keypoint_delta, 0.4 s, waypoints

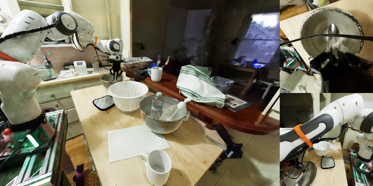R -220 369 990, -11 95 -29, 89 22 39, 21. Camera 473, 1 46 89, 100 -3 0

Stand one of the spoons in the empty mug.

R492521492502500501495498496
